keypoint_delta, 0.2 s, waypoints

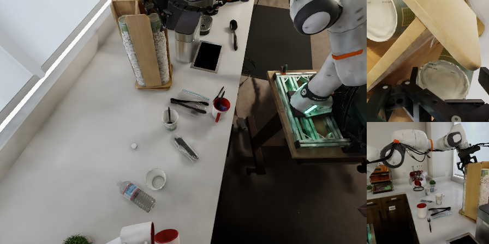R -126 465 720, -31 94 16, 71 34 -61, 81. Camera 857, 0 89 45, 100 0 0

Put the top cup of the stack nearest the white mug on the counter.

R504501501507514487509498469
